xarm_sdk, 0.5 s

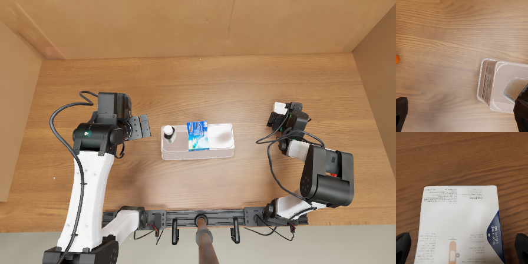R 407 -358 46, 75 -19 -63, -25 -97 0, 94. L 294 237 254, 41 4 -91, 15 -99 3, 95. Camera 52 27 912, 32 -1 -95, -3 -100 0
right.set_servo_cartesian([406.7, -358.0, 46.3, -179.9, -51.1, -14.6])
right.set_gripper_position(845)
left.set_servo_cartesian([294.3, 237.4, 253.8, 178.3, -24.1, 9.2])
left.set_gripper_position(847)

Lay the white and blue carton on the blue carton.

right.set_servo_cartesian([421.1, -359.9, 20.3, -180.3, -50.1, -13.7])
right.set_gripper_position(850)
left.set_servo_cartesian([291.6, 310.2, 230.8, 177.1, -27.3, -10.0])
